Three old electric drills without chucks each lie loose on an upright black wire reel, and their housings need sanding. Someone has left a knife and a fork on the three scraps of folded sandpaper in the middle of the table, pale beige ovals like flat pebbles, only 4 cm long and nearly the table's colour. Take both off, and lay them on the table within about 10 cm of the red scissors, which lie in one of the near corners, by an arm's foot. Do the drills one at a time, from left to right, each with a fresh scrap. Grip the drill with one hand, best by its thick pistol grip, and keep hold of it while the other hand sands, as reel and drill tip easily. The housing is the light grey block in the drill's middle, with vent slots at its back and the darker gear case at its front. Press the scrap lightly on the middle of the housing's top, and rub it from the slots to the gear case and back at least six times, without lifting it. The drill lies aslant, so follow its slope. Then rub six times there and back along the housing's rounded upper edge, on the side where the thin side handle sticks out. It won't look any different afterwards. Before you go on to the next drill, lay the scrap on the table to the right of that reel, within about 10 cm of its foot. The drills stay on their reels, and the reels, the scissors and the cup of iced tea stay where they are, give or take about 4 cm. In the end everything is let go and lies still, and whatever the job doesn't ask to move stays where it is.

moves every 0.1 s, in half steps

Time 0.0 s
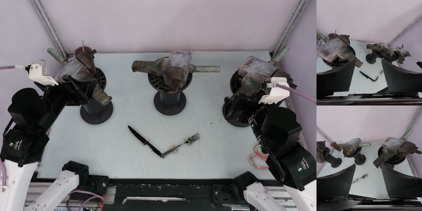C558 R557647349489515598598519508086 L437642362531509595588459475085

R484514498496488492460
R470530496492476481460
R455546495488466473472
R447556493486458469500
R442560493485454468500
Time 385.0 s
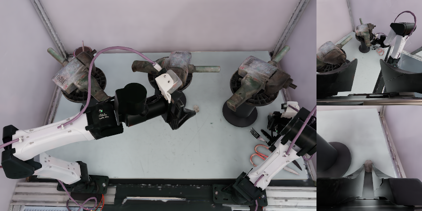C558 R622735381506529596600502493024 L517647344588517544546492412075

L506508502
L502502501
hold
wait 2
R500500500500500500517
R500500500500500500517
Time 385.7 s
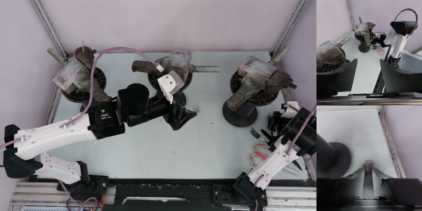C558 R622735382506529596600502492032 L518648344588518544546492412075

R500500500499500502516
hold
hold
hold
hold
R498478493498498503500
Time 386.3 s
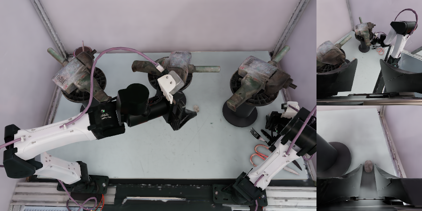C558 R622735381506529595600503492040 L518648344588518544546492412075

R494456488496498505500
R494438472498496506500
R492436458498496506500
R487450446494496508500
R479464445493494509500
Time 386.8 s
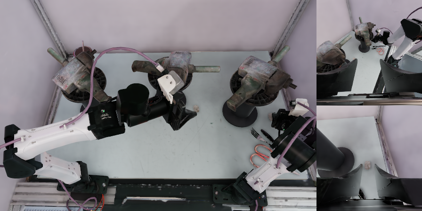C558 R623722376508528596600504491040 L518648344588518544546492412075

R476462450493492505500
R480458454496492502500
R482456455497494500500
R485454458498496499500
R485474470
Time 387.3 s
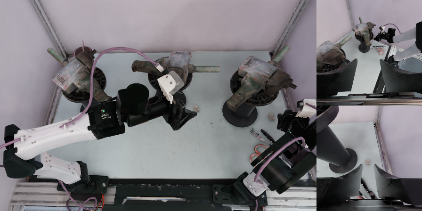C558 R622710368509527596599502490040 L518648344588518544546492412075

R485494483498494503500
R488512493496492505500
R491514495496494505500
R494512498498494503500
R496510499
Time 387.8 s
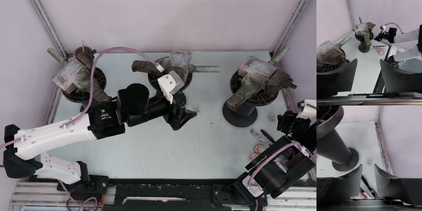C558 R621709367507528596600503491040 L518648344588518544546492412075

R497508500
R500504500
hold
hold
R502496501
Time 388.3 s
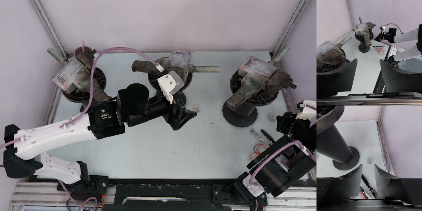C558 R620710367505529596600504493040 L518648344588518544546492412075

R502496501
R502496501
R503496502
R502496501
R502496501
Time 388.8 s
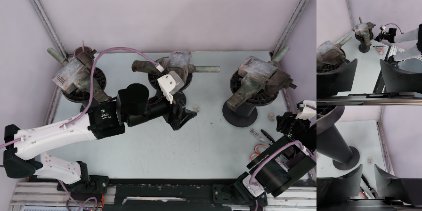C558 R620710367505529596600504493040 L518648344588518544546492412075

R502496501
R503496502
R502496501
R502496501
hold
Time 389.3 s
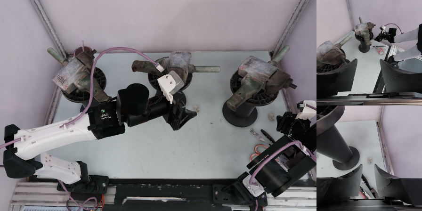C558 R620710367505529596600504493040 L518648344588518544546492412075

hold
hold
hold
hold
hold
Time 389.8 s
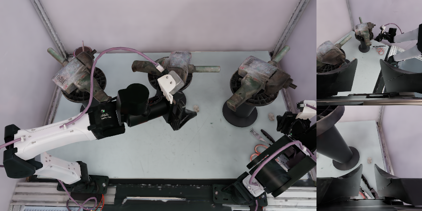C558 R621710367505529596600504493040 L518648344588518544546492412075

done
